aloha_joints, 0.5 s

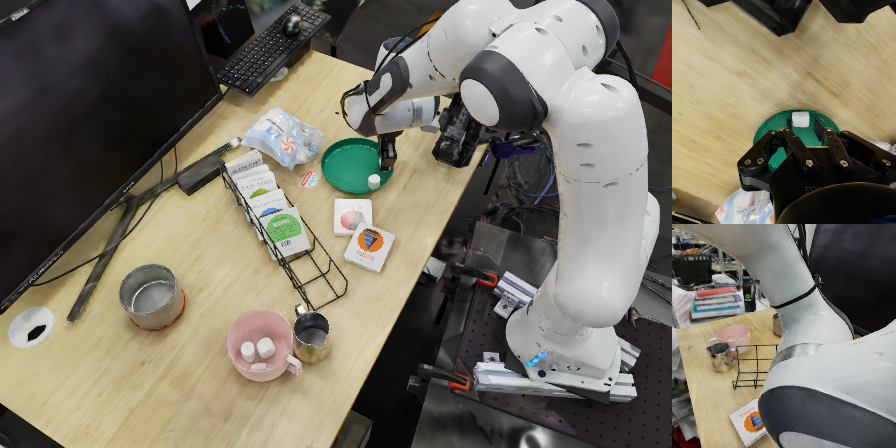R joints -11 25 -24 -127 23 150 -80, 445 -326 35, 2 -1 -100, -45 89 -2, 43. Camera 234 560 1030, 21 -54 -82, -93 -36 1
[-0.189, 0.441, -0.413, -2.223, 0.406, 2.627, -1.405, 0.49]

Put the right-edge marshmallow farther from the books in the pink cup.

[-0.196, 0.493, -0.403, -2.188, 0.412, 2.639, -1.409, 0.25]
